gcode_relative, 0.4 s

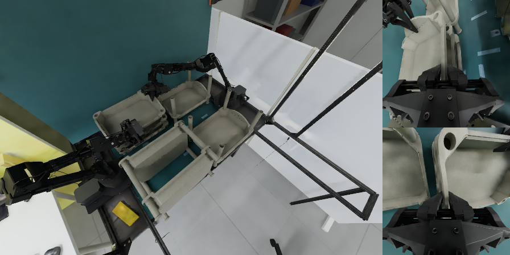R 237 35 188, -1 30 -96, -5 95 30, 9. L 111 205 151, 40 -70 -59, -84 -2 -55, 15. Camera -451 275 867, 43 -36 -83, -63 -77 0

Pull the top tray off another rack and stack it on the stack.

T1 G91 G1 X1.3 Y0.2 Z0.1 A0.0 B0.0 C0.0 S0.0
T2 G91 G1 X0.3 Y-0.5 Z-0.4 A0.0 B0.0 C0.0 S0.0
